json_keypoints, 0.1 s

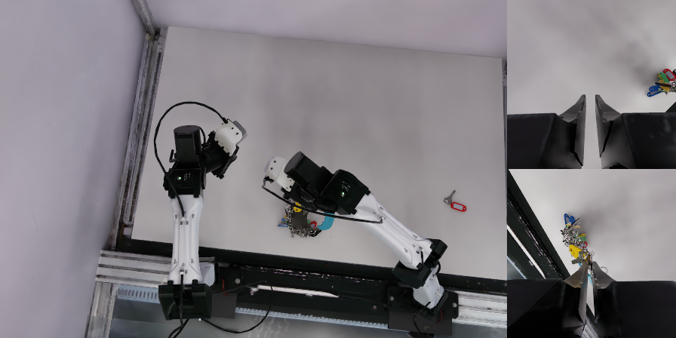R 228 71 227, 14 35 -93, 95 -32 2, 1. L 316 265 224, 56 -55 -62, -66 -75 7, 9. Camera 11 173 1369, 23 3 -97, 11 -99 0
{"right": {"points": [211.0, 29.2, 338.0, 217.6, 74.8, 226.7, 237.8, 68.1, 227.2]}, "left": {"points": [249.0, 331.2, 298.3, 306.7, 254.2, 225.1, 326.1, 276.2, 223.1]}}

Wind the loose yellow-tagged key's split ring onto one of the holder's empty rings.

{"right": {"points": [205.5, 25.1, 335.0, 206.7, 54.6, 218.3, 225.6, 48.3, 218.6]}, "left": {"points": [249.0, 331.2, 298.3, 306.5, 254.0, 225.1, 326.3, 276.5, 223.1]}}
